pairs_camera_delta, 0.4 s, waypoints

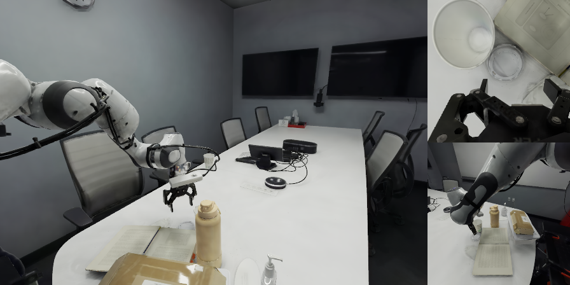R -144 298 938, 9 98 19, -88 17 -45, 88. Camera 638, -1 -97 -26

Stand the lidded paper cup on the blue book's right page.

position x=+12 y=-1 z=+0 rotation rx=-0.6 ry=-8.0 rz=-0.4 grip=+1
